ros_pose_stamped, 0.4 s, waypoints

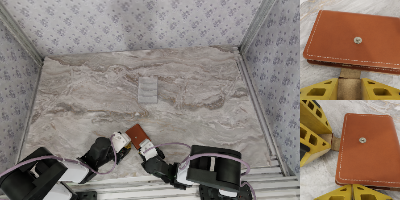R 189 14 15, 68 53 -51, 61 -79 0, 0. L 221 87 14, 51 -61 -61, -77 -64 0, 20. Camera -40 -20 913, 47 -1 -88, -6 -100 -2
right_pose: {position: {x: 0.1894, y: 0.0139, z: 0.0148}, orientation: {x: -0.822, y: -0.279, z: -0.470, w: 0.162}}
right_gripper: {position: 0.0000}
left_pose: {position: {x: 0.2212, y: 0.0866, z: 0.0139}, orientation: {x: 0.812, y: -0.379, z: 0.403, w: 0.187}}
left_gripper: {position: 0.0205}

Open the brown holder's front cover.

right_pose: {position: {x: 0.2054, y: 0.0069, z: 0.0435}, orientation: {x: -0.820, y: -0.287, z: -0.468, w: 0.163}}
left_pose: {position: {x: 0.2204, y: 0.0858, z: 0.0139}, orientation: {x: 0.810, y: -0.382, z: 0.402, w: 0.189}}
left_gripper: {position: 0.0170}
